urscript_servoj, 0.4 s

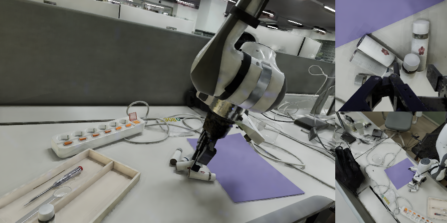R joints -30 24 27 -150 28 178 -89, 433 -19 43, 12 16 -98, -81 58 0, 47. Camera 75 327 366, 80 -49 -36, -45 -87 18
servoj([-0.5257, 0.4113, 0.4685, -2.6238, 0.4901, 3.1127, -1.5504])
rq_move(120)

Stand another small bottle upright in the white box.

servoj([-0.5035, 0.4136, 0.4483, -2.6185, 0.4853, 3.1120, -1.5426])
rq_move(237)
